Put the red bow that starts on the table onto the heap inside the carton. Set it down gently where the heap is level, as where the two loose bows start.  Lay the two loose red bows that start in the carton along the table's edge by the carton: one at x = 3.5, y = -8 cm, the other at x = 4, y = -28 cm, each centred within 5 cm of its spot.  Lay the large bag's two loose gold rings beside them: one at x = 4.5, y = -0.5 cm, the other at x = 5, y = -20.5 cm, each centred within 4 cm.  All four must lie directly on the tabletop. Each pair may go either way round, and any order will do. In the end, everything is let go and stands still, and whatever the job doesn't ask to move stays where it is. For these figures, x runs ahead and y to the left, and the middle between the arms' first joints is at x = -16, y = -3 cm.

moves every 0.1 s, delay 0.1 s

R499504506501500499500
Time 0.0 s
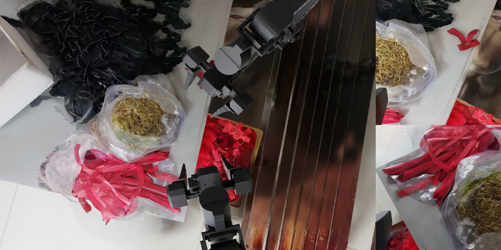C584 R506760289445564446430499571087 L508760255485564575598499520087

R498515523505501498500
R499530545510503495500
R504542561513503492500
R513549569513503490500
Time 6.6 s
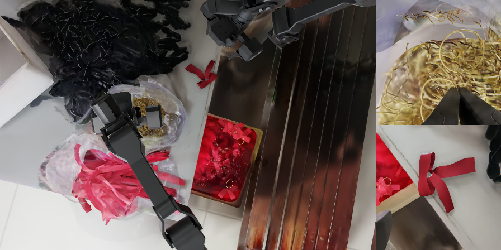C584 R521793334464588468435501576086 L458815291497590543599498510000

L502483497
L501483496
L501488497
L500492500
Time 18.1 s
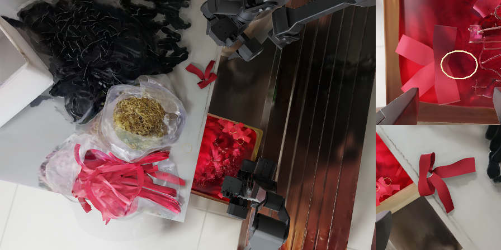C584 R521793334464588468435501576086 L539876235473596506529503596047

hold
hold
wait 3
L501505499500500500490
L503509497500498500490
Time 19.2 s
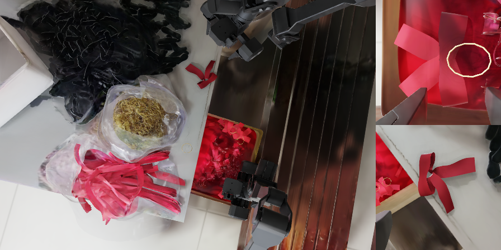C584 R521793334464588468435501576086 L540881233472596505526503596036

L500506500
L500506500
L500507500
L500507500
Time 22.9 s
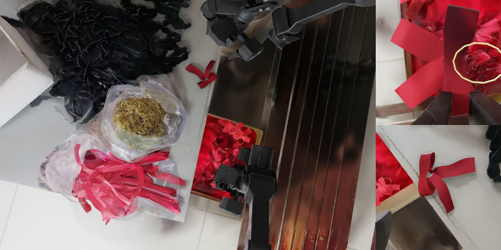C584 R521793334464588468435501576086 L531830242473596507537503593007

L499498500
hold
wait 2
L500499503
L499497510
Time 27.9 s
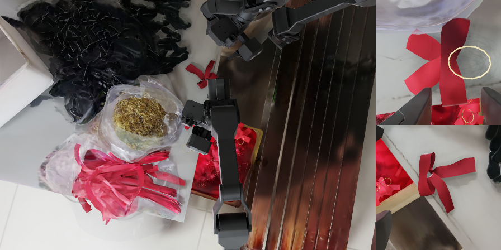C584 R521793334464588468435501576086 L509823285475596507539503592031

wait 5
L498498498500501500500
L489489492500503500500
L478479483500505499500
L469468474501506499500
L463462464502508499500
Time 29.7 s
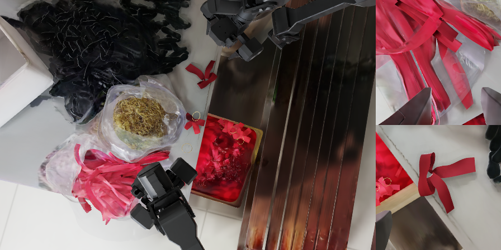C584 R521793334464588468435501576086 L480789237477594525568497573031

L501494459501508506500
L502497470501506504500
L502499483501504502500
L501499493
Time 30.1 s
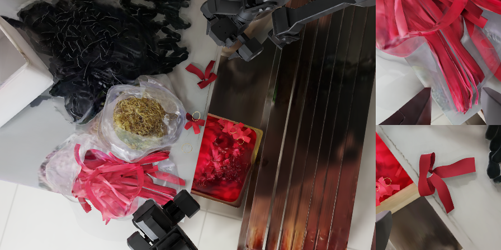C584 R521793334464588468435501576086 L480786222474592530575500566031

hold
hold
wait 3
R497504497500500499500
R489518489502501495500
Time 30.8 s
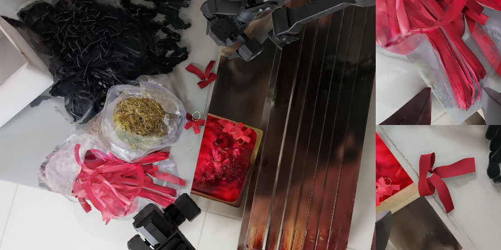C584 R521793333464588468435501576086 L480786221474592531576499565031

R481537478505503491500
R480550469508504490500
R486555465509504491500
R494549468508503494500
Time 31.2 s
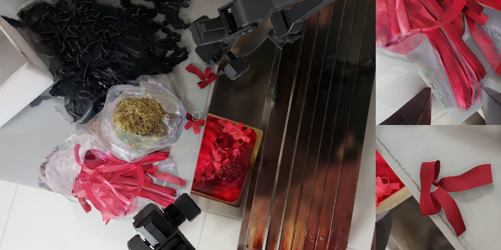C584 R514808324473593476438502578086 L480786221474592531576499565031

R499534479506502497500
R500515491503501499500
R500503498
hold
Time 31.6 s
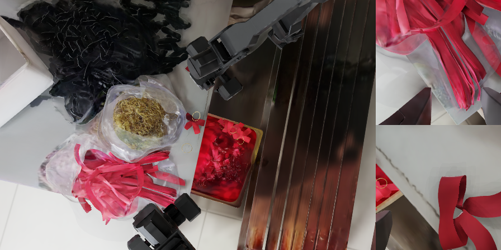C584 R513819317476596483440499580086 L480786221474592531576499565031

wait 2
R498504498500499500460
R496507495500499500460
R495509494500499500469
R496510494500500500491
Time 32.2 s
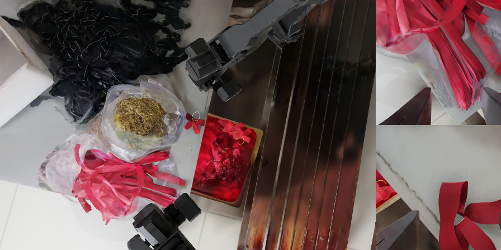C584 R512821315476596483439499579042 L480786221474592531576499565031

R497510495500500500509
R498510496
R498510498
R499510499
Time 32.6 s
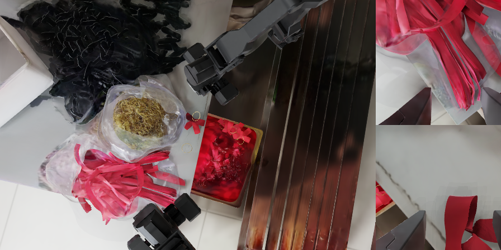C584 R511825313476595482439499579042 L480786221474592531576499565031

R500506500
R501506500
R500507500
R500507500
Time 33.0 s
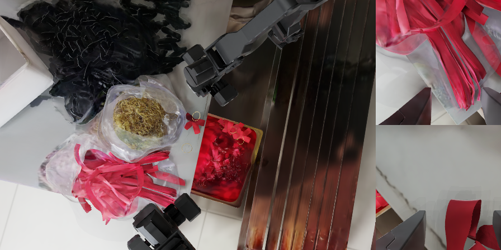C584 R511827313476595482439499579042 L480786221474592531576499565031

R500504500
hold
R500500501500500500460
R500500501500500499460
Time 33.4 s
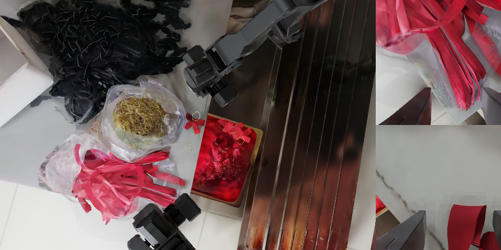C584 R511829313476595482439499579035 L480786221474592531576499565031

R501500500500500499472
R500500500500500500489
R500500500500500500489
R500500500500500500489
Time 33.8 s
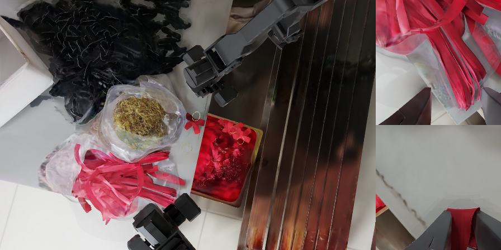C584 R511829313476596483439499579011 L480786221474592531576499565031

R502495500
R504489499
R505485499
R505486499
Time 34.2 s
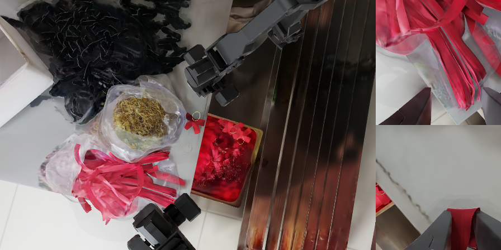C584 R512826313477596482439499579011 L480786221474592531576499565031

R502492499
R500497500
hold
hold
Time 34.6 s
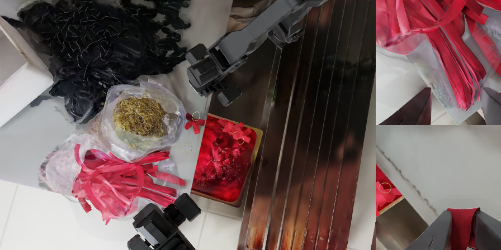C584 R513823313476596482439499579011 L480786221474592531576499565031

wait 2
R500499494500499500490
R501494479500497500490
R504488459500495500490
R510485442500493500490
R518484432500492500490
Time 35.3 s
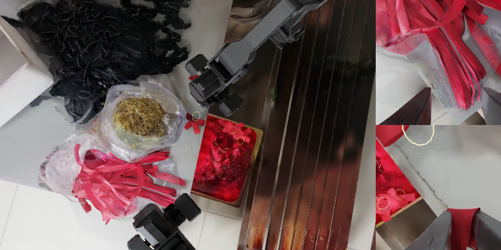C584 R514820302477596481435499576011 L480786221474592531576499565031

R527484430500492500490
R533486436500493500490
R532490449500494500490
R522494469500496500490
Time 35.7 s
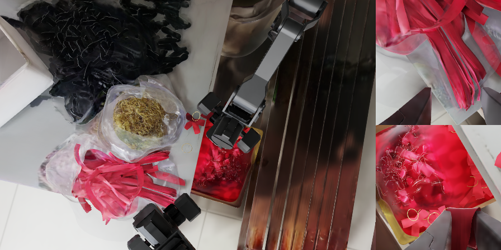C584 R525815275479596479427499568011 L480786221474592531576499565031

R509498488
R502500498
hold
hold
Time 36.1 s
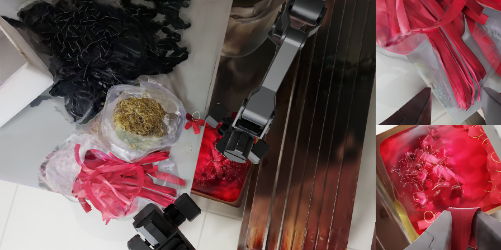C584 R529814270480596479425499566011 L480786221474592531576499565031

hold
R499501498
R498505490
R497509481500499500490
R497515471500498500490
R498520464500497500490
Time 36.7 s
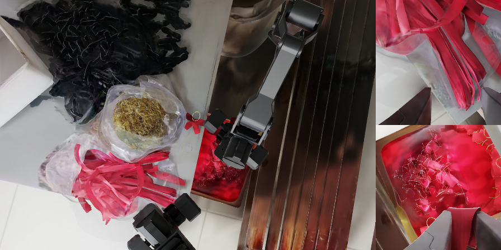C584 R528816265480596479425499566011 L480786221474592531576499565031

R498527457500496500490
R499533454500496500490
R501541453500496500490
R504546452500496500490
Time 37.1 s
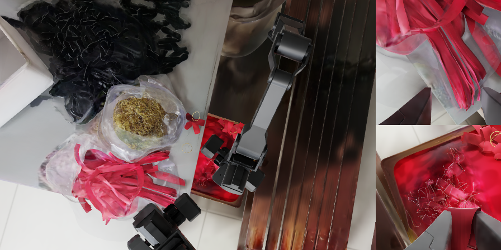C584 R527828248481596478421499562011 L480786221474592531576499565031

R507551454500496500490
R510554458500495500490
R512557463500495500490
R512556469500496500490
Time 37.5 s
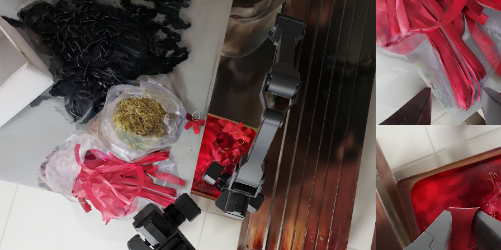C584 R530850231483596477418499557011 L480786221474592531576499565031

R513553475500497500490
R513547481499497500490
R511540486
R509530491500498500490
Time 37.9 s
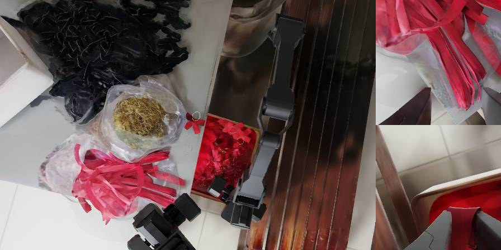C584 R535870222484596476415499553011 L480786221474592531576499565031

R506517494
R502507498
hold
hold
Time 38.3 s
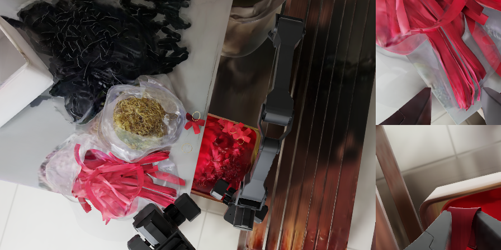C584 R537877220484596476415499552011 L480786221474592531576499565031

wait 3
R500505500
R502509501
R502512501
R501513502
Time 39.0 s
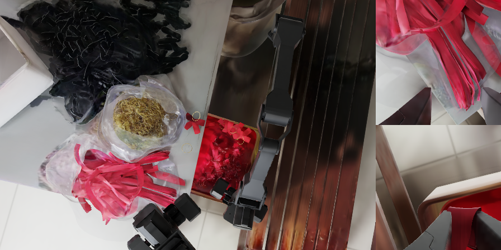C584 R537879221484596476415499552011 L480786221474592531576499565031

R501512501
R501510500
R500506500
R500502500
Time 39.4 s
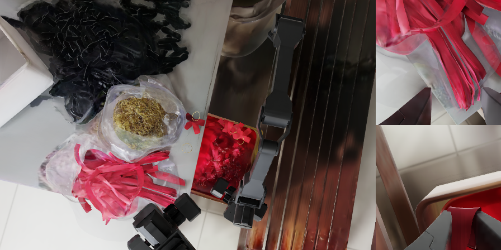C584 R538884221484596476414499552011 L480786221474592531576499565031

R500500500500500500525
R500500500500500500525
R500500500500500500522
hold
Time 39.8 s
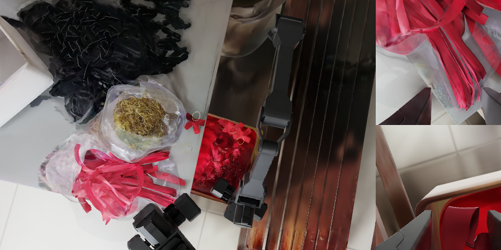C584 R538884221484596476414499552036 L480786221474592531576499565031

hold
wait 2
R500494500
R500489502
R500490501
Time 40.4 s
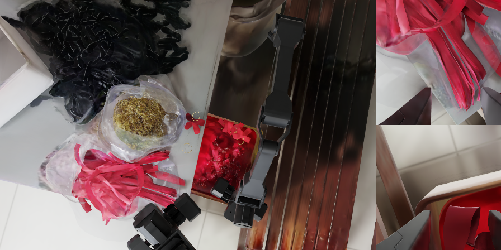C584 R538883221484596476414499552037 L480786221474592531576499565031

R501491502
R503489503
R503491502
R505492502
